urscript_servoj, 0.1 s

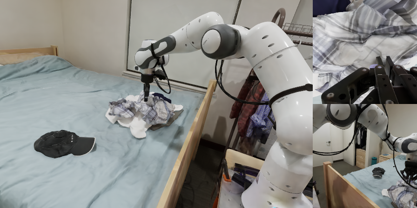R joints -27 47 -1 -74 -1 120 -56, 655 -353 278, -3 -2 -100, -50 86 -1, 10. Camera 219 529 695, 35 -84 -41, -90 -43 11
servoj([-0.4669, 0.8172, -0.0253, -1.2939, -0.0203, 2.0983, -0.9849])
rq_move(227)

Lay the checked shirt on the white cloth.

servoj([-0.4769, 0.8205, -0.0124, -1.3151, 0.0073, 2.1367, -0.9759])
rq_move(254)
